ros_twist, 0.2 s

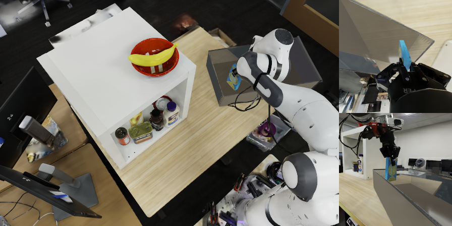R 502 -323 159, 32 -2 -95, 13 99 2, 20. Camera 189 366 1078, 34 -30 -89, -64 -76 1

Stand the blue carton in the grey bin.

twist: {linear: {x: -0.029, y: 0.016, z: -0.101}, angular: {x: 0.00, y: -0.03, z: -0.42}}
gripper: {position: 0.020}
